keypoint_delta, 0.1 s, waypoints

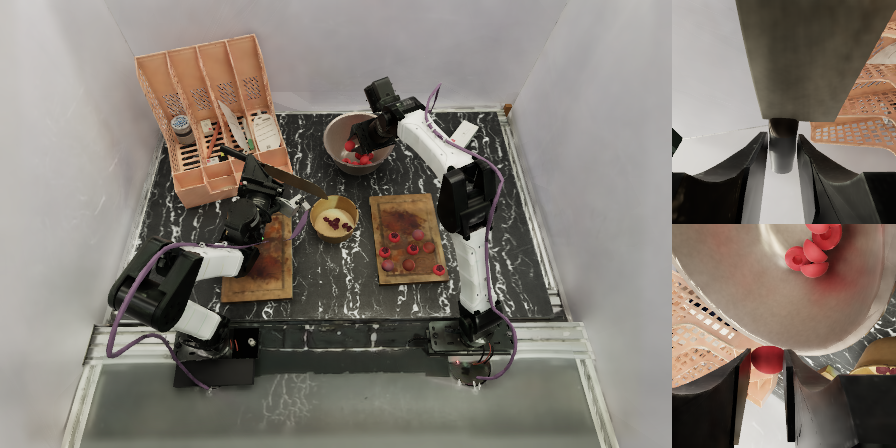R 50 820 701, -23 86 45, 34 51 -79, 26. L -206 742 575, 12 -4 99, -31 95 8, 22. Camera 971, -1 88 48, 100 1 0

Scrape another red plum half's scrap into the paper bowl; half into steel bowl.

R503516521495492509493492519 L498501501509479498496520501
